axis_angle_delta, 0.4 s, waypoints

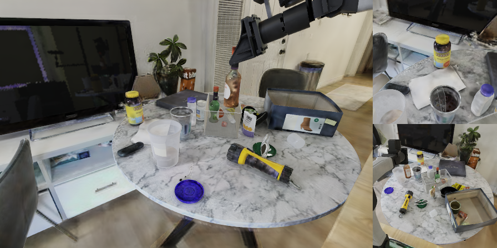R 511 133 342, 86 31 -40, 34 -94 0, 21. Camera 161 615 433, 68 -57 -46, -64 -76 0

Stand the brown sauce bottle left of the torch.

position: -10.2 8.8 -8.9; rotation: 0.04 -0.09 0.99 8.9; gripper: 0.0
